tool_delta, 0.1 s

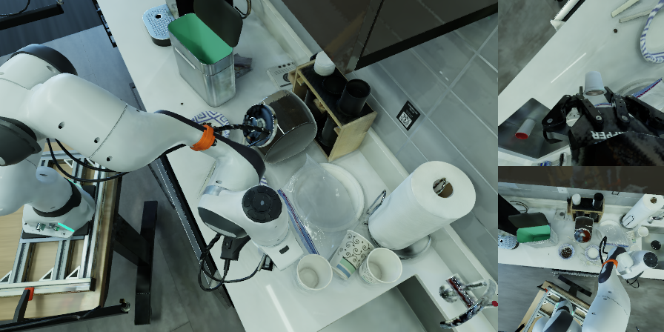R 68 892 214, 12 99 0, 21 -2 98, 50. Camera 988, 0 89 46, 100 0 0

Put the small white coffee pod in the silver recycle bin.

R503496491503500500459
